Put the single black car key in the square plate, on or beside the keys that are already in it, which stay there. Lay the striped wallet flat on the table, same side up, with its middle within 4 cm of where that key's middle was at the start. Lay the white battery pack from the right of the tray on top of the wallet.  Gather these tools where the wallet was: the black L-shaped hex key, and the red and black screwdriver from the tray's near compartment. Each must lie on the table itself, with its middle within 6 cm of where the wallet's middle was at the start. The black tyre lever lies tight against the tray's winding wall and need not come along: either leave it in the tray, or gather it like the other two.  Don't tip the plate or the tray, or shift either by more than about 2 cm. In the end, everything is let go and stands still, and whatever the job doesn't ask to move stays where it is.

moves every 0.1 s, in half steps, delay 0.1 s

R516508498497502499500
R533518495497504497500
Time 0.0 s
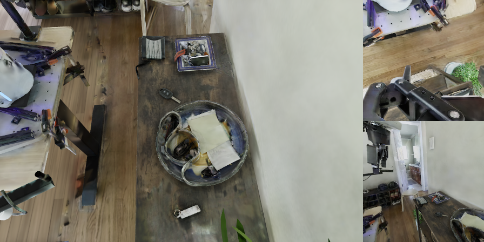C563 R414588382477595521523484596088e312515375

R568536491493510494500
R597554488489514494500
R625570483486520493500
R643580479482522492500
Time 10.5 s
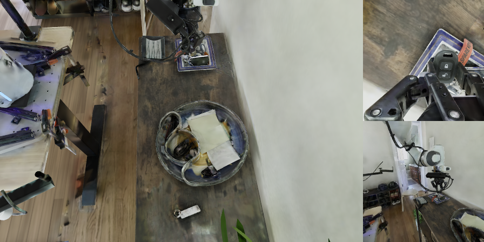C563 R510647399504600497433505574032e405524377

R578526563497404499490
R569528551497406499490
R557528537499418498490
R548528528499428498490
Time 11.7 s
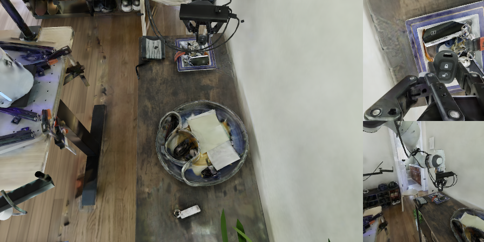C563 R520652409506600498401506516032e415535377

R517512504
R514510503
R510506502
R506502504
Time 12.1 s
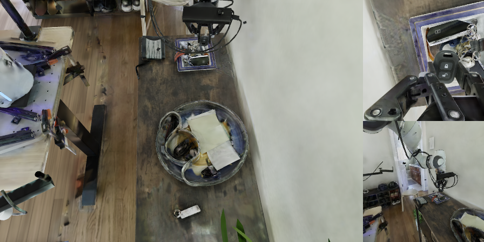C563 R522653409506600499401506514032e416536377

R502498504
R499496503
hold
hold
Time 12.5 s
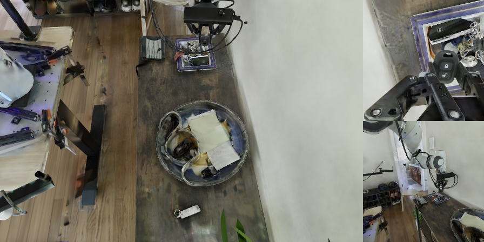C563 R523653410506600500401506514032e417537377

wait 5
R497516499
R497532499
R498554501
R498572501497502499490
R498572501
R499562503
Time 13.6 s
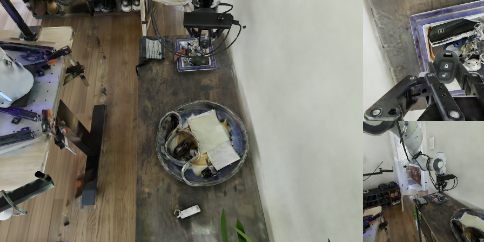C563 R522661410507600500401507513032e418539377

R501546502
R503534501
R504522500
R504516500
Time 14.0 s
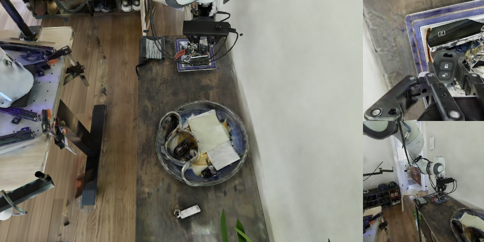C563 R522665410507600500401507513032e420541377

R504512500
R504510500
R504510500
R503510501
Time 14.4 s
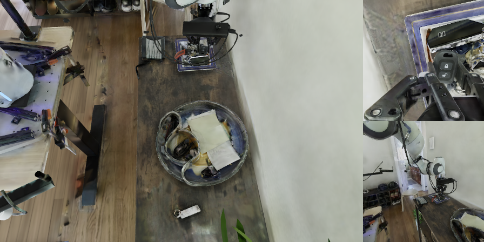C563 R522666410507600499401507514032e420542377

R503508501
R503506501
R503504501
hold
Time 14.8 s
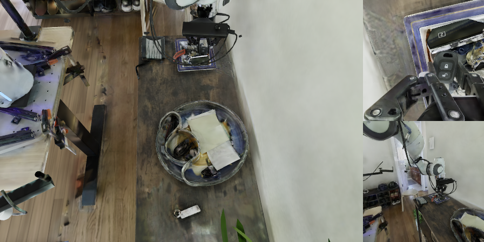C563 R522667410507600499401507515032e421542378

hold
hold
hold
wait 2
R500498500501500502514
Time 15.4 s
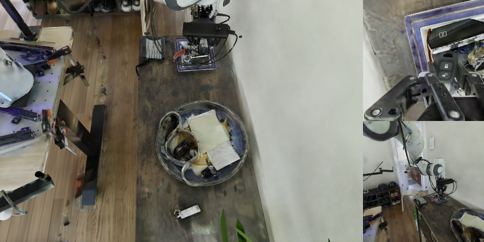C563 R522667410507600499401507515032e421543378

R500498500501500502511
R500484500501500502511
R497470499501500502505
R493442499
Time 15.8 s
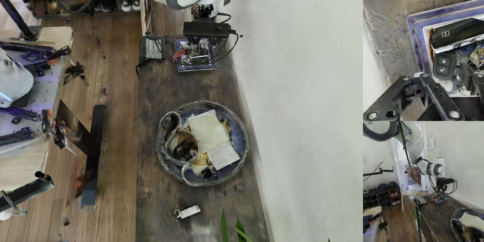C563 R524665410508600499401508515044e420542378

R487414499
R432408509500490506500
R379412516502482510500
R325438521501478513500
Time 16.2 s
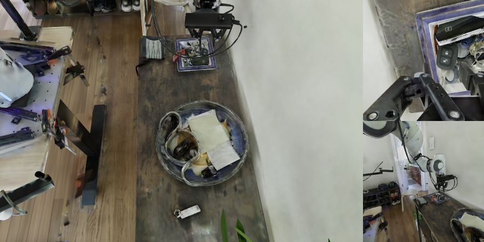C563 R520655413508600499401508511044e415535378

R289462519502478514500
R278480514501478513500
R281490511501480508500
R306502503502480506500
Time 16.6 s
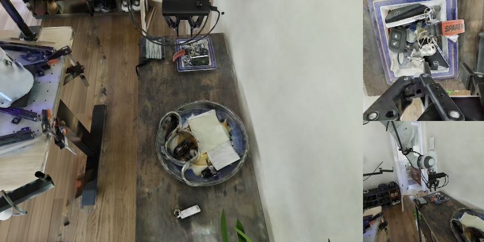C563 R494653419502600499400502500044e404524378

R330512497502480506500
R374518490502484504500
R414522486503490503500
R446514486503494501500
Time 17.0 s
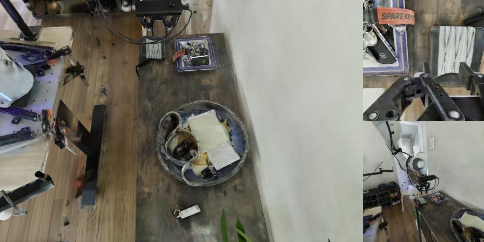C563 R479657420500600499400500494044e397519379

R466504486
R476496488
R480494489
R480492489
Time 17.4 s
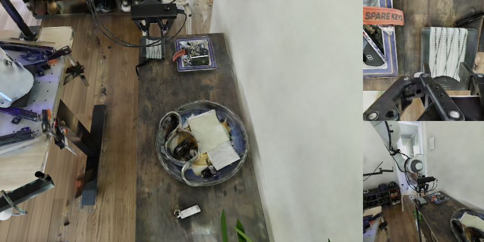C563 R477658419500600499400500493044e396518379

R480492489
R481492491
R485492495
R489494500
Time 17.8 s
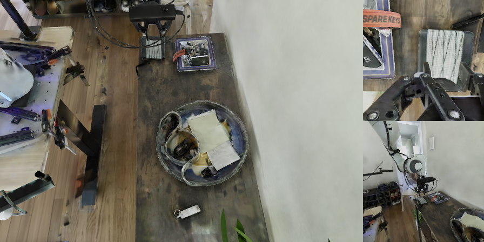C563 R476658418500600499400500492044e395517379

R494496502
hold
hold
R504504500
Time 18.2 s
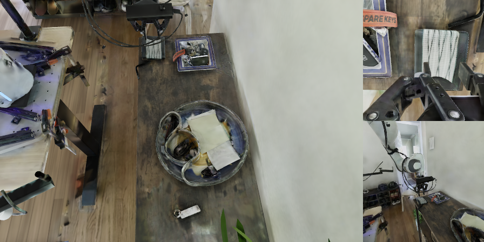C563 R474657418500600500400500492044e393516379

R504504500
R503504501
R503504503
R503504503
R503504503
R503504503
R498520510500502500540
R492536518500504500540
R490558522500506500540
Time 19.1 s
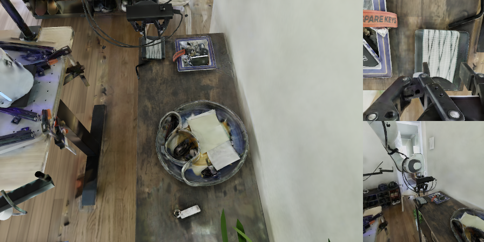C563 R474658419500600500400500492055e395517379

R488576522498506501534
R492578512497506499525
R500576504497504499517
R510560498496502500508
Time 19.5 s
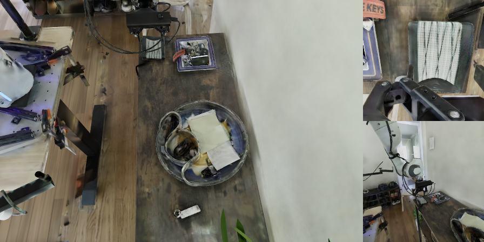C563 R472669422499600502400499494089e401521380

R518544497
R523534497495502498500
R522530500494502496500
R517524499494502496500
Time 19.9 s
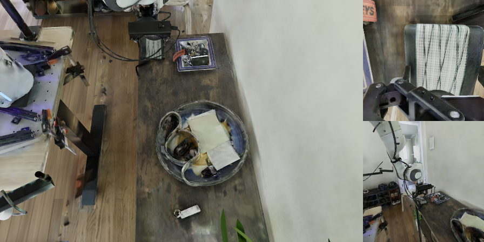C563 R473674422499600502400499494089e404524380

R513518499
R511516500
R510514498
R507512497
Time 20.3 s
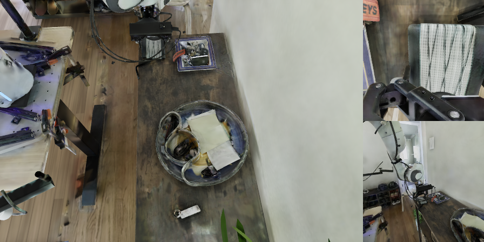C563 R473675422500600501400500494089e406525380

R506510498
R504506498
hold
R504498498
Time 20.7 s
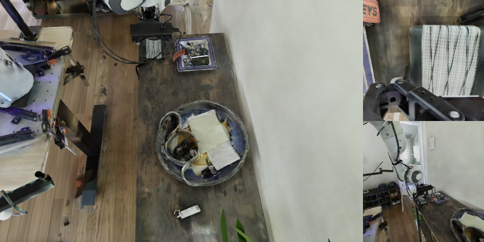C563 R474676422500600500400500495089e407526381

R504496498
R502496499
R502496499
R500496500
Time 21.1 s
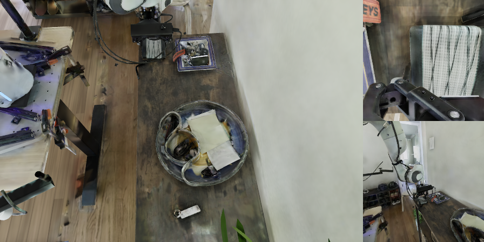C563 R474676422500600500400500495089e407526381

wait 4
R499496498501500502460
R499496498500500500460
R497496499501500502460
R497500497501500502460
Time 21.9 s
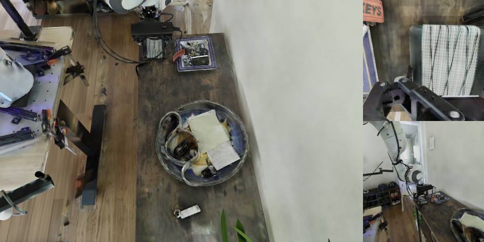C563 R475676422500600500400500495082e407526381

R497488497501500502460
R497474499501500502460
R497452499
R496432500
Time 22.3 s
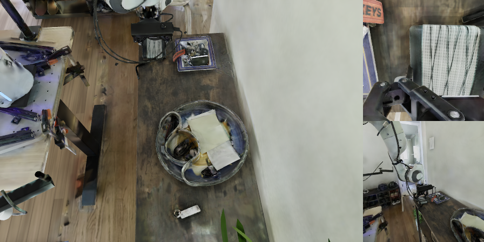C563 R475675422500600499400500495082e406525381

R496430500
R493436499
R488456498
R486474497
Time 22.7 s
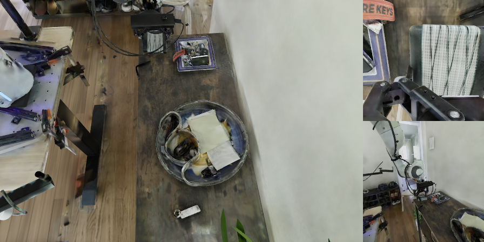C563 R476667422501600499400501496082e402522380

R483486496
R483490496
R483492496
R484490498
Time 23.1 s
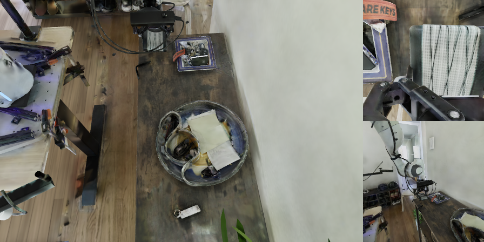C563 R476666422500600499400500496082e401521380

R486490497
R490490498
R495492498
R497496499
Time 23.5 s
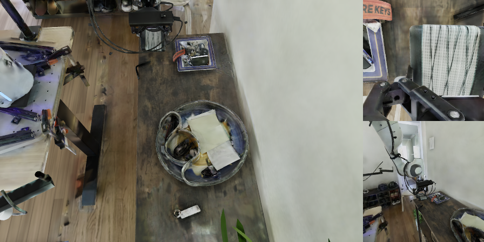C563 R474665422500600500400500495082e400520380

hold
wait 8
R505490491
R508476482
R520466444
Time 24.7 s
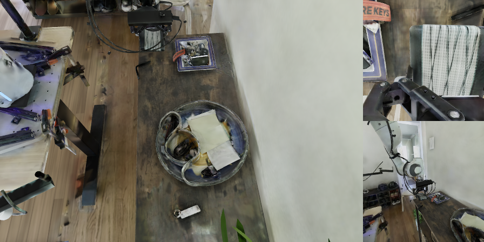C563 R474664421499600500400499495082e399520379

R531460407
R541464370
R545472349
R549484341
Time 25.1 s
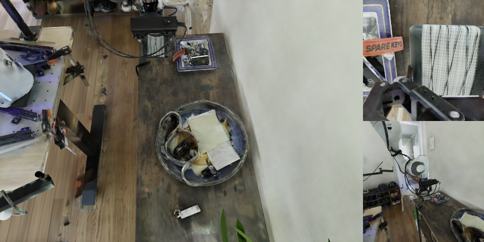C563 R480660404499600500400500495082e396518374

R550492338
R552502348
R555508356
R550528386
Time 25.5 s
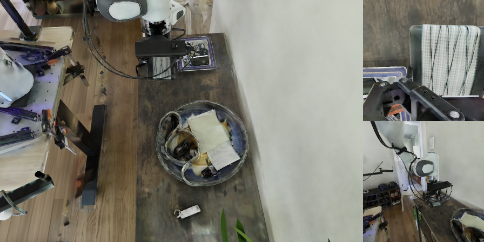C563 R486658376500600499400500496082e397519367

R545548410
R534572451
R526588480
R524584496
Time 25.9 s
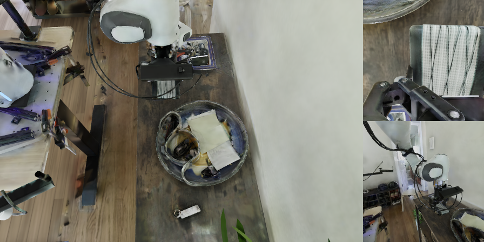C563 R488666367498600501400498496082e401523362

R526574500
R528558499498498494490
R527544497496498495490
R526530496495498493490
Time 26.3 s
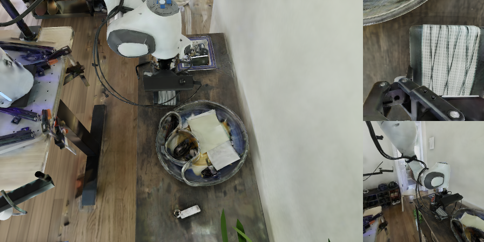C563 R488674368497600502400497495082e406527361

R526520494495500493490
R524514494495500493490
R522512495496500495490
R522512495496500495490
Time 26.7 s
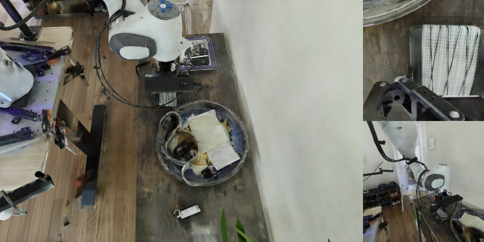C563 R488674368498600502400498495082e407528361

R520512496496500495490
R518512497496500495490
R513510499
R506506500
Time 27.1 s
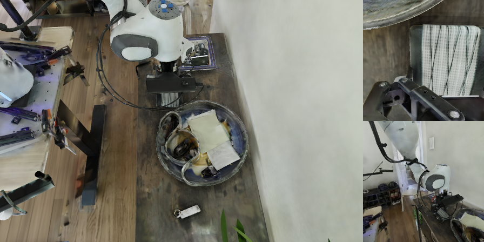C563 R491676367500600500400500495082e408529361

hold
hold
hold
hold
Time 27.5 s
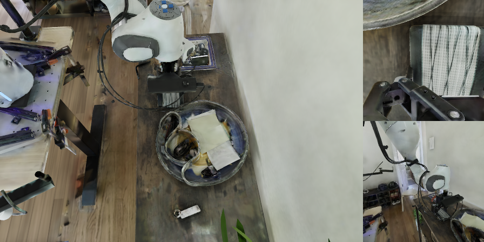C563 R491676367500600500400500495082e408529361

hold
R497500499500500500514
R497500499500500500507
R497496499500500500507
R496490500
